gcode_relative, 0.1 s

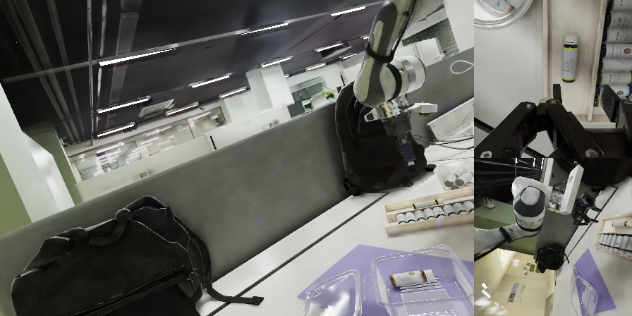R 606 -247 139, 0 1 -100, -57 82 1, 40. Camera 59 589 418, 88 -46 -7, -46 -81 -36

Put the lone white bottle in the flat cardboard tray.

G4 P0
